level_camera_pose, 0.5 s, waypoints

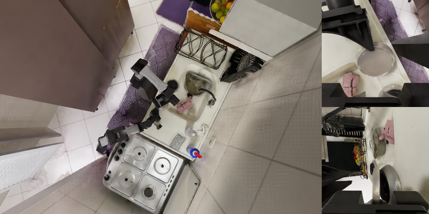R -32 1335 135, 69 26 68, -19 97 -18, 13. L 49 1268 200, -17 98 -12, -56 1 83, 37. Camera 1466, 0 99 10, 100 0 0
R492834284569526568481597482013 L512817300483598488444501583037

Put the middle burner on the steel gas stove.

R492830284569521569486598485000 L512817300483598488444501583038
